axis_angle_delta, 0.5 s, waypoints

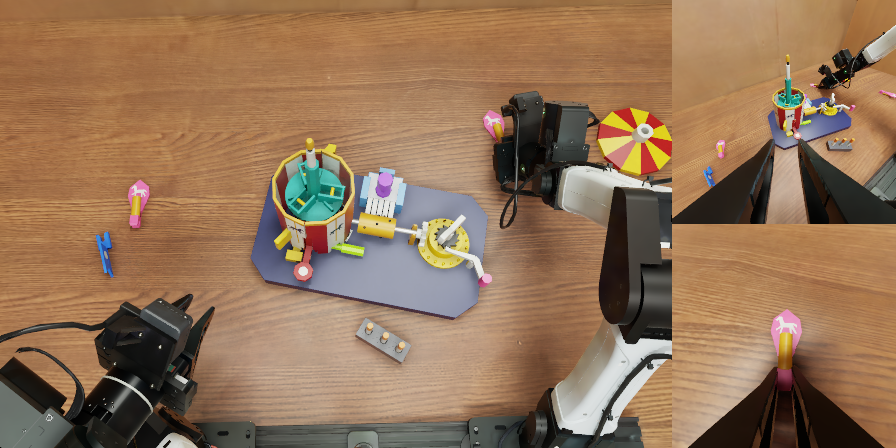R 469 -259 15, 62 13 -78, 21 -98 0, 13. L 145 184 284, 80 -45 -40, -51 -86 -5, 25. Camera 30 36 886, 33 -1 -94, -2 -100 0

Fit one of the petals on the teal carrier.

right position: -0.2 0.2 3.6; rotation: 0.83 0.40 0.39 0.4; gripper: 0.0
left position: 3.9 -2.1 2.8; rotation: -0.81 0.57 -0.12 8.5; gripper: 2.5
